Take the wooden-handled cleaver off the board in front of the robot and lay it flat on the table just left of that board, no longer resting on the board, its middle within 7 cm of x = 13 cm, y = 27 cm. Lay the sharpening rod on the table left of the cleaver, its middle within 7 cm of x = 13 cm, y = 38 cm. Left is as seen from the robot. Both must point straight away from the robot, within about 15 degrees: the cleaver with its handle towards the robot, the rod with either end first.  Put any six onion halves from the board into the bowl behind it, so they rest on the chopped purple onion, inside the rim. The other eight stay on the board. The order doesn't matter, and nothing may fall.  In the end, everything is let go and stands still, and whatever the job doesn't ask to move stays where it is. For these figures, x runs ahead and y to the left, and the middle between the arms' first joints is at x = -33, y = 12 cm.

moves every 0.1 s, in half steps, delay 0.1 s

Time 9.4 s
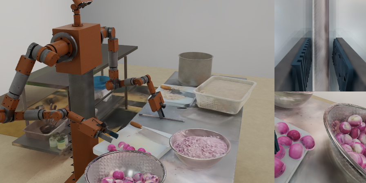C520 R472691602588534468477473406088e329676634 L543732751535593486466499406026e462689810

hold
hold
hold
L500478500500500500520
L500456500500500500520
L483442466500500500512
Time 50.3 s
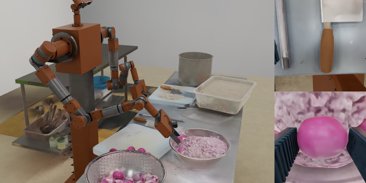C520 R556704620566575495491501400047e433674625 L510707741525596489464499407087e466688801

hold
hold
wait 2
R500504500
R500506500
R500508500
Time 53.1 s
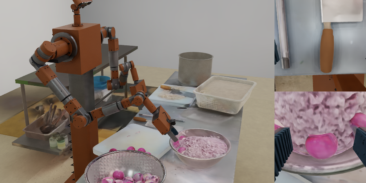C520 R550697620562578491483502401062e433674626 L510707741525596489464499407087e466688801

R412440512509532516500
R454464506504518509500
R495488503
hold
hold
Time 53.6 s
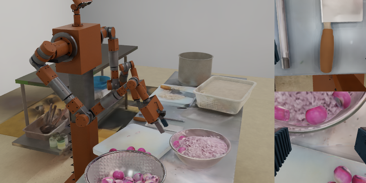C520 R536688622552584485467504406063e435674630 L510707741525596489464499407087e466688801

hold
R482510500502504502500e487508501
R436542501507514508500e456528503
R377576502509524514500e415550506
R326598507510530519500e379562509
R296600515510536521500e356562512
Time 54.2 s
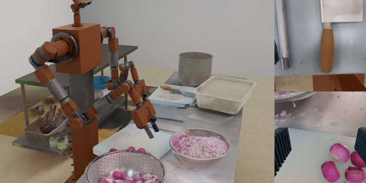C520 R514701623542589483452506413063e420681631 L510707741525596489464499407087e466688801

R285588519507536522500e352550513
R298566524506532522500e360536513
R334546521504526517500e385522512
R399524515504516509500e427510509
R460508504502506502500e469504503
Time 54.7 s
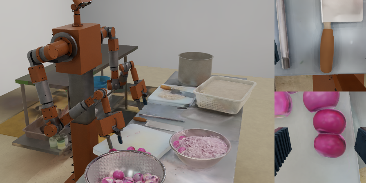C520 R468717628521596480430500429063e391690634 L510707741525596489464499407087e466688801

R492502500
hold
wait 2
R503508497
R506518491
R503524495
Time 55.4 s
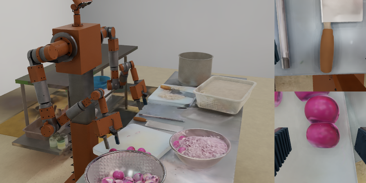C520 R468717628522595479430501429063e387691634 L510707741525596489464499407087e466688801

R500528498
R498530500
R498520500
R498512502
R500510502
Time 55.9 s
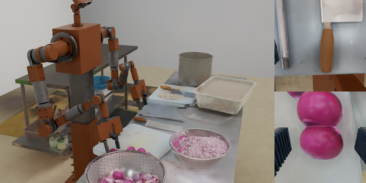C520 R468723627522595479429501429063e384691634 L510707741525596489464499407087e466688801

R500508500500500502460
R500502500500500502460
R500500500500500500460
R500500500500500500460
R500500500500500500460
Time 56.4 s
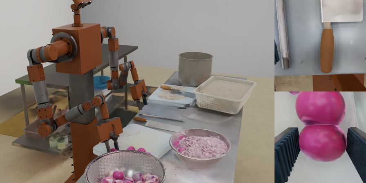C520 R468724627521595479430500429044e384691634 L510707741525596489464499407087e466688801

R500500500500500500460
R500482500
R500464500
R513444499
R523432499
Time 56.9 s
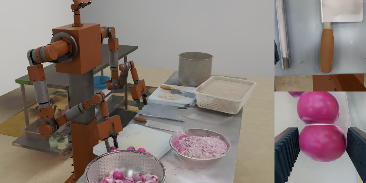C520 R468720627520596479430499429044e387691633 L510707741525596489464499407087e466688801

R562432497496486489490
R593436494492472482490
R600438493488468479490
R600438493488468479490
R598438493488468479490
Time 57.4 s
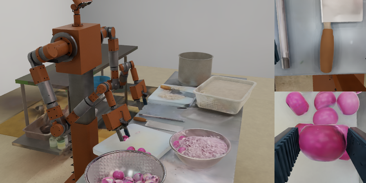C520 R487703626537591479445503417044e403687628 L510707741525596489464499407087e466688801

R598438491488468479490
R598440493490468481490
R598438493490468481490
R557464494494482489490
R513490495
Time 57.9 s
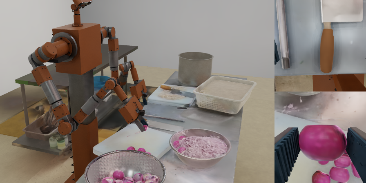C520 R512687625558580485472502404044e415682620 L510707741525596489464499407087e466688801

hold
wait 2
R508502500e504500501
R535508499500498498490e514496503
R566514496498496498490e528490504
R591520495498494498490e542484505
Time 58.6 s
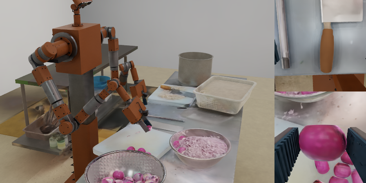C520 R520689623559580486473502404044e419680619 L510707741525596489464499407087e466688801

R610524495499492496490e550478507
R616530494499492496490e554474508
R614532494499492496490e556472508
R608532495497492495490e554470508
R595532496497494495490e550470507
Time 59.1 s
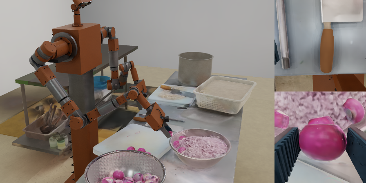C520 R549697621563576488481501402044e431675621 L510707741525596489464499407087e466688801

R579528497497496497490e541474507
R556522496497496497490e531478507
R533512499e518488504
R510506500e508494502
hold
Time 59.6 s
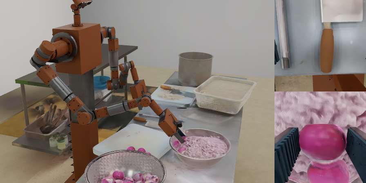C520 R562702621565575489483500401044e438670622 L510707741525596489464499407087e466688801

hold
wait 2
R500504500
R500506500
R500504500
R500506500
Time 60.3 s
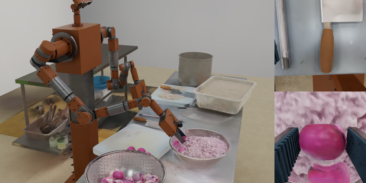C520 R562702621566575489483500401044e438670622 L510707741525596489464499407087e466688801

R500508500
R500506500
R500506500
R500500500
R500500500
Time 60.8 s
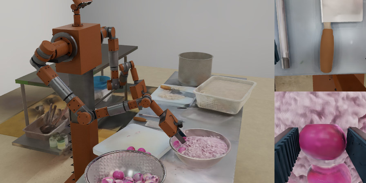C520 R562703620566574489483500401044e438670622 L510707741525596489464499407087e466688801

R498500500
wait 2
R500500500500500500514
R498500500500500500509
R498500500500500500507
hold
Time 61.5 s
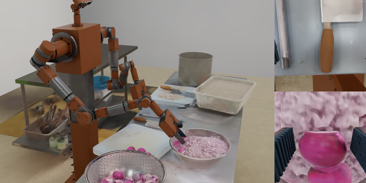C520 R562703621566574489483500401054e438670622 L510707741525596489464499407087e466688801

hold
hold
R498474502
R493448503
R467446499503510513512
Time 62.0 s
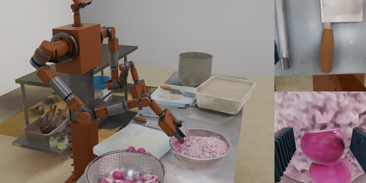C520 R561699622565575489484500401054e440669622 L510707741525596489464499407087e466688801

R442454496509518526512
R439452499510520529505
R439454499510520529500
R467470501507512516500
R496488499
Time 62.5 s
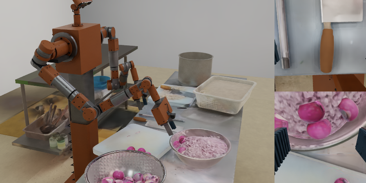C520 R546688621544589486468501405065e446663622 L510707741525596489464499407087e466688801

hold
hold
hold
R489508502e489510504
R458532505503500503500e464536513
R414562510505500505500e431564524
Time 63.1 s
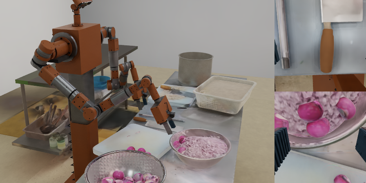C520 R544690621544589487468502405065e444665624 L510707741525596489464499407087e466688801

R372582507506502510500e398584535
R340590500508506512500e376588545
R321586494505508513500e360580550
R314576488503510513500e356566551
R325560487501512513500e367548547
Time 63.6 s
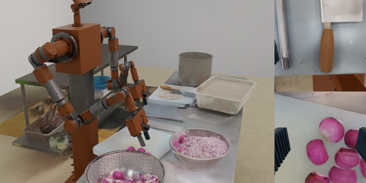C520 R507709621535593490464503407065e418683633 L510707741525596489464499407087e466688801

R355542487499510512500e393530538
R411524493500506508500e436516523
R466508499e474506509
R492502498
hold
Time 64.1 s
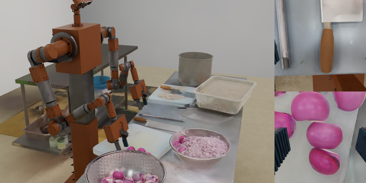C520 R482717619527595488458501409065e398689640 L510707741525596489464499407087e466688801

hold
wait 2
R500510498
R501518494
R499524494
R498528498
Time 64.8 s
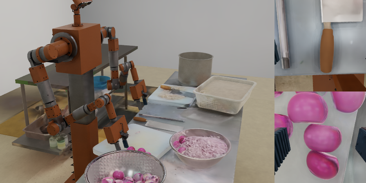C520 R482719618528595488458501409065e397690640 L510707741525596489464499407087e466688801

R498530500
R498520500
R498514502
R500512500
R498506500498500500460
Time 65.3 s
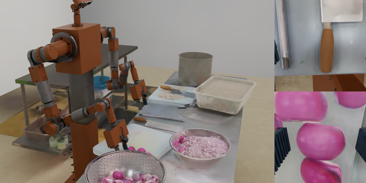C520 R482724618528595488458501409065e394690641 L510707741525596489464499407087e466688801

R498500500498500500460
R500500500500500500460
R500500500500500500460
R500500500500500500460
R500500500500500500460
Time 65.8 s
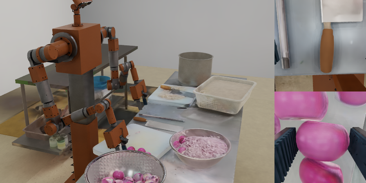C520 R482725618528595488458501409049e394690641 L510707741525596489464499407087e466688801

R500482500
R500464500
R513444499
R523432499
R561432501497492487490
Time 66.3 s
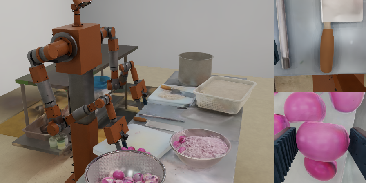C520 R483717618527595488458500409049e398689640 L510707741525596489464499407087e466688801

R594436502493484476490
R600438503491482474490
R600438503491482474490
R598438503491482474490
R598438503491482474490
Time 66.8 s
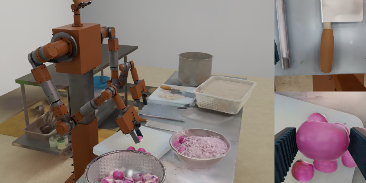C520 R508698618551585487473501404049e412686636 L510707741525596489464499407087e466688801

R600440503491484474490
R600438503491484474490
R554464504495490485490
R512492501
hold
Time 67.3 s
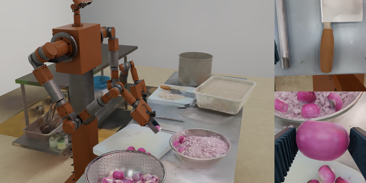C520 R527687618566574489483500401049e419683634 L510707741525596489464499407087e466688801

hold
hold
R508500500e506496499
R529504496e520490500
R557512492502502500490e536484502
R580516491e551474503
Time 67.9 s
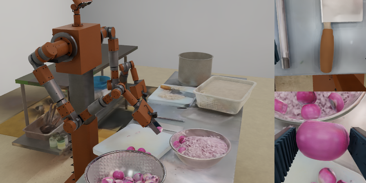C520 R531688618566575489483500401049e421681634 L510707741525596489464499407087e466688801

R593518494e561468503
R601520497e565462504
R602520504e566458506
R596520509e564456508
R585518514e558456506
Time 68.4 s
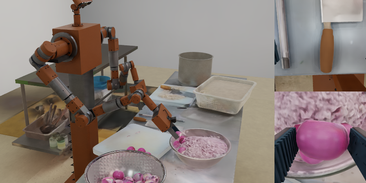C520 R558695617566575489482501402049e437672635 L510707741525596489464499407087e466688801

R570514515e548462506
R552510513500498502490e538468504
R530506511e522480503
R511500504e508494502
hold
